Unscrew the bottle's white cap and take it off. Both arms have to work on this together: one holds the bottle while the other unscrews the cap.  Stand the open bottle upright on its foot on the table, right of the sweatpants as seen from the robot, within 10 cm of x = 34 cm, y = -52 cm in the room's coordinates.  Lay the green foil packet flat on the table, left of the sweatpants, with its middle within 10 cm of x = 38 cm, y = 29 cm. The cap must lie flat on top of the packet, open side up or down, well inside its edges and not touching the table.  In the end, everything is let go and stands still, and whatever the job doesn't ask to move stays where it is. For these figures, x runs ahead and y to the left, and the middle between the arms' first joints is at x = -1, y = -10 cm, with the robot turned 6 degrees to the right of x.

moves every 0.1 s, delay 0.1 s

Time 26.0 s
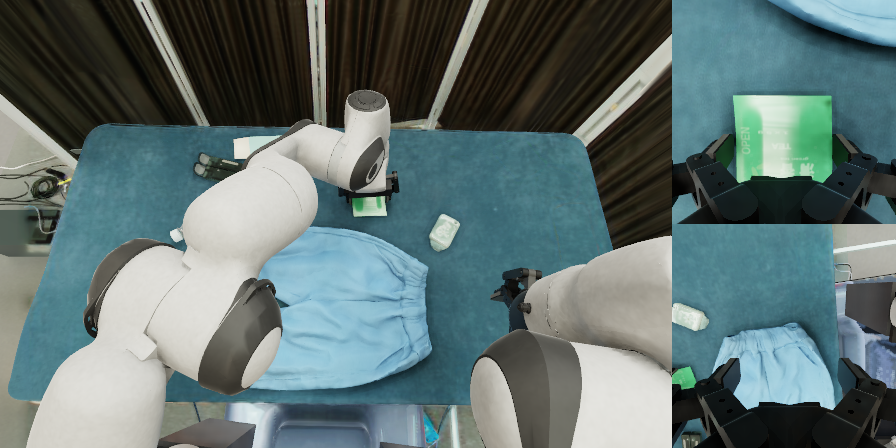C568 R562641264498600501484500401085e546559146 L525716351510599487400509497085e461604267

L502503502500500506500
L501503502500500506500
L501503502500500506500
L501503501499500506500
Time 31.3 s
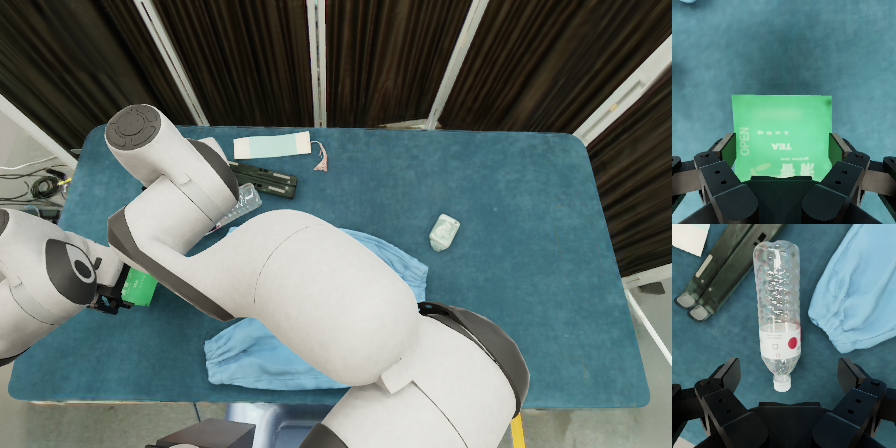C568 R431680332491599512550514415085e518586242 L394706294513599498485500401077e420556227

R497504509500497497500 L501522491
R500502506500498497500 L502510495
R500503505501498497500 L501503495503500498514
R499504504501498498500 L501501494503500498507
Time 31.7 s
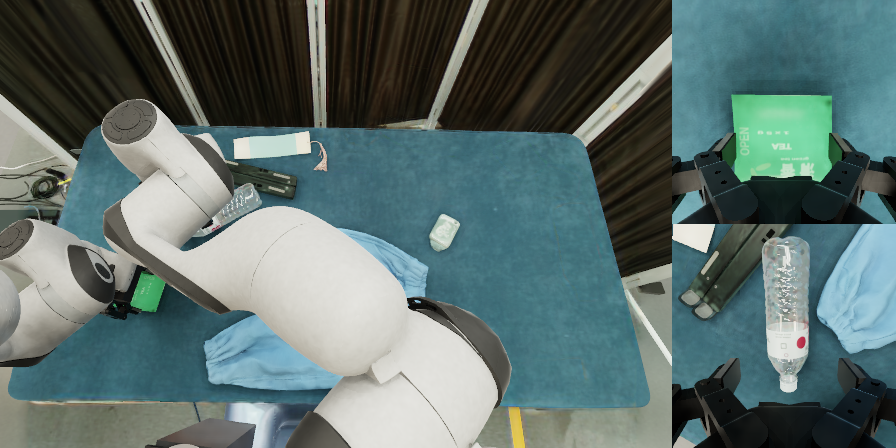C568 R430680334491599511551514415085e516589243 L393714293512599496486497401077e420560236

R498506503 L501501492502500499507
R499505502 L501501491
R499503502 L502501491
L502501491
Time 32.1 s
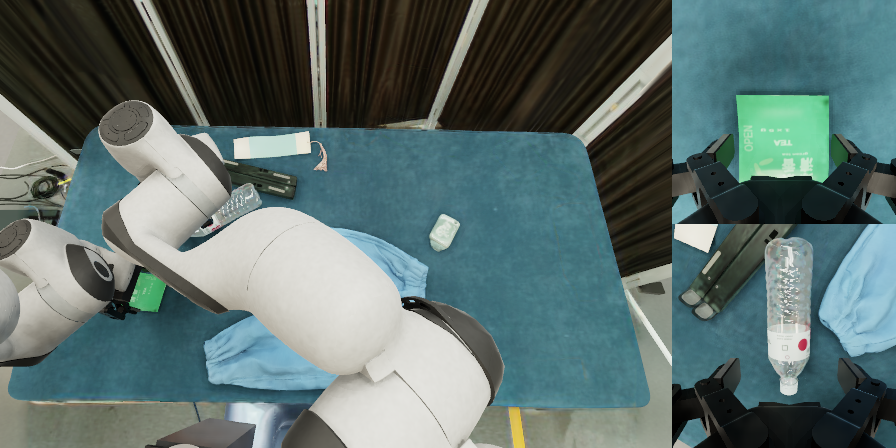C568 R430682334493599512552514416085e515591243 L393714293513599497486498401085e420560236

L502501491
R501498500 L502501490
R501498499 L502500492
R501499498 L502499495
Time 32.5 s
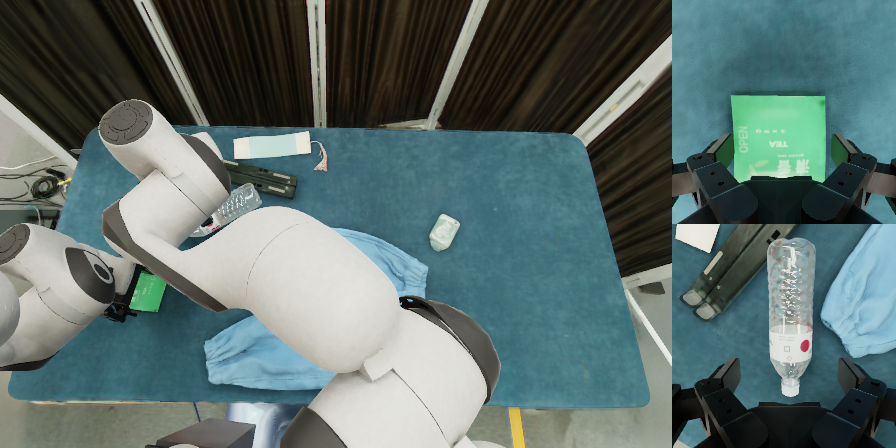C568 R430682335493599512552514416085e515591244 L393715292513599497486499401085e419560236

R501499498 L502497498
R501499498 L502489501
R501499498 L501481501
R501499498 L501464501
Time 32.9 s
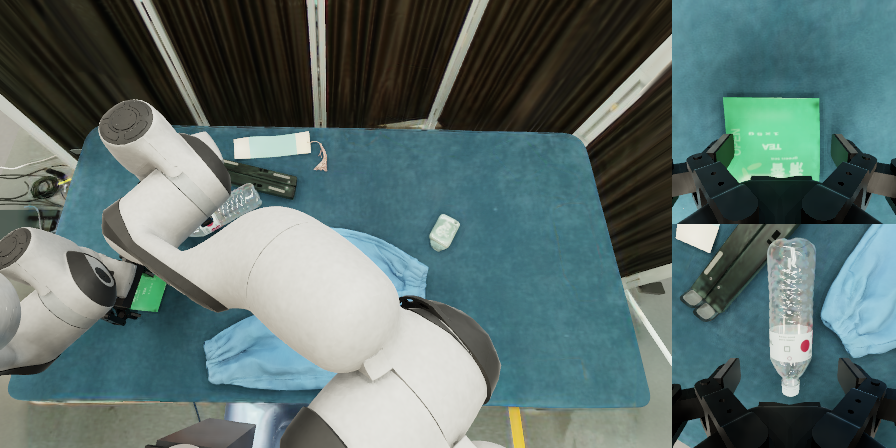C568 R430682335493599512552514416085e515591244 L393715291513599497486499401085e419559235

R501499498 L501449499
R501499498 L503442496
R501499498 L505441495
R501499498 L507452493
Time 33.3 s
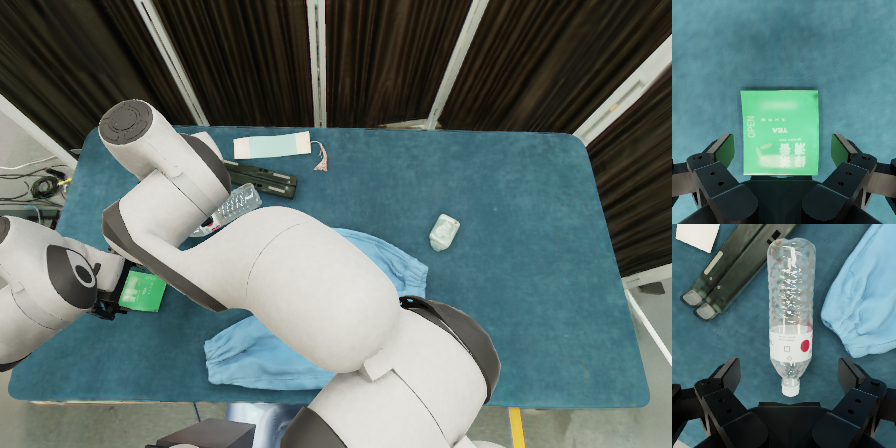C568 R430682335493599512552514416085e515591244 L392704293512599498485500401085e419555226

R501499498 L506464492
R501499498 L505480492
R501499498 L503491492
R501500498 L501497493497499500500
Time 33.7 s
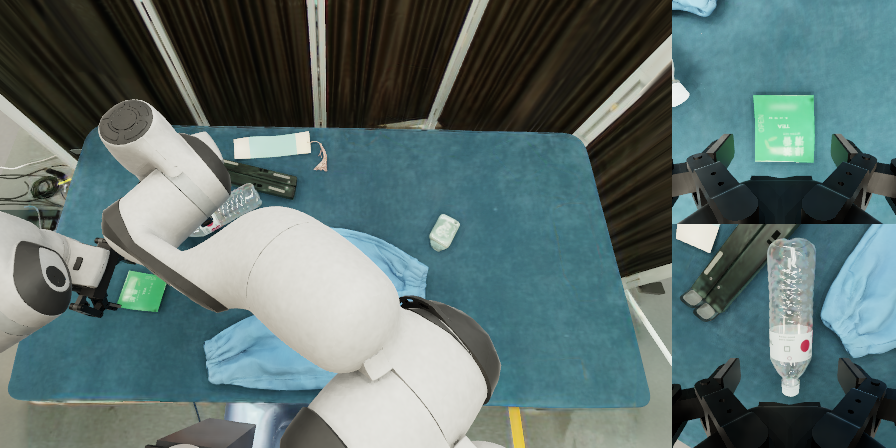C568 R430682335493599512552514416085e515591244 L393693293514599501486503401085e419552214

L500499493497499501500
L500498494497499501500
L500498496
L501497498
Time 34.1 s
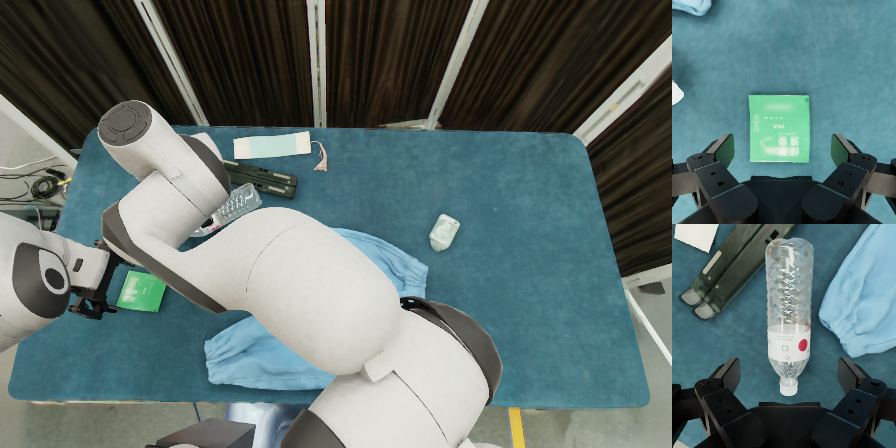C568 R430682334493599512553514416085e515591243 L393694291513599499486501401085e419552213

L501497500
L501497500
L500498501
hold
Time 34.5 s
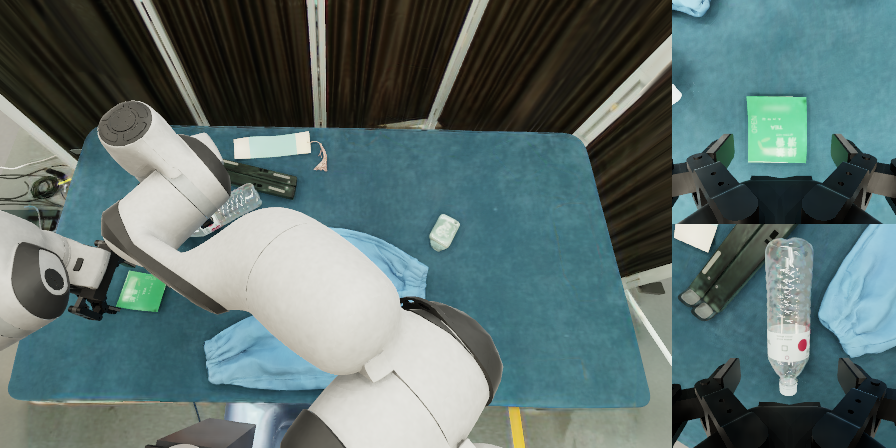C568 R430682334493599512553514416085e515591243 L394693291513599498486500401085e419552212

hold
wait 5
R495520501
R490539501
R487557502
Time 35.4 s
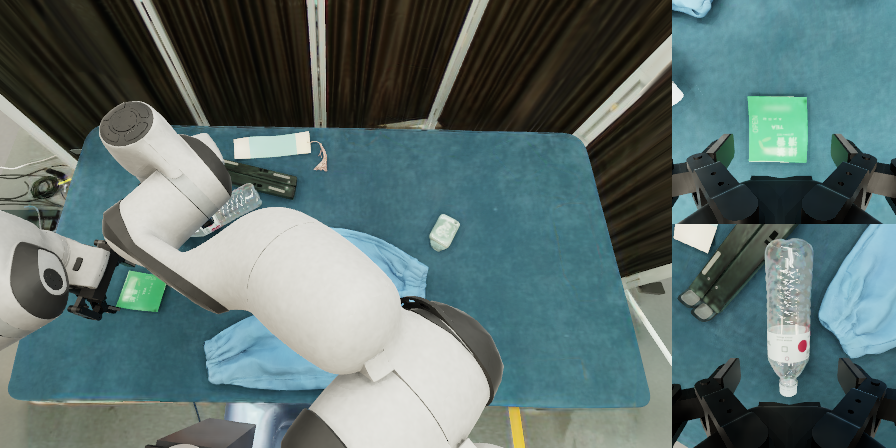C568 R430683334493599512553514416085e515592244 L394693291513599498486500401085e419552212

R484569504
R484571507
R485567511
R487551514
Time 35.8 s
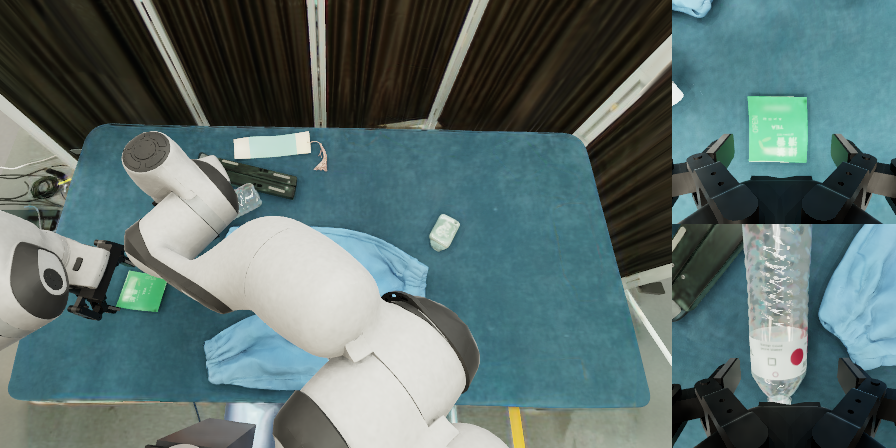C568 R428701332492599510553512416085e512599246 L394693291513599498486500401085e419552212

R489537515
R490522514
R491514512
R492507511
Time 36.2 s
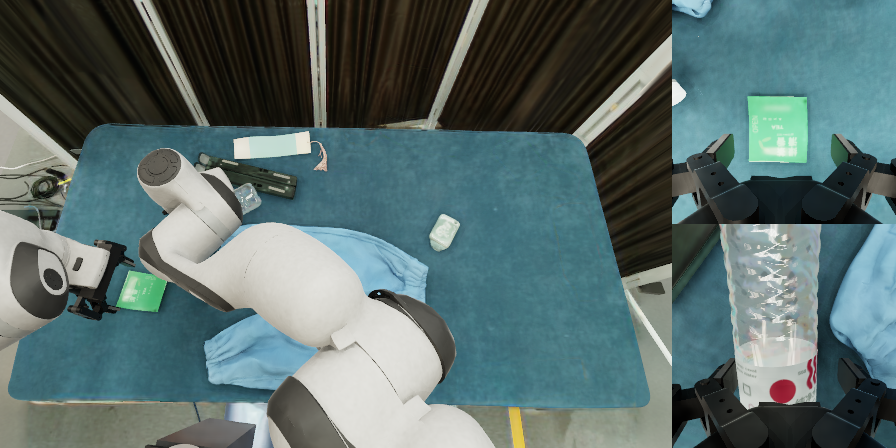C568 R427712334492599510552512416085e510607249 L394693291513599498486500401085e419552212

R493505510
R494504509502501499460
R495505508502501499460
R495506507502501498460
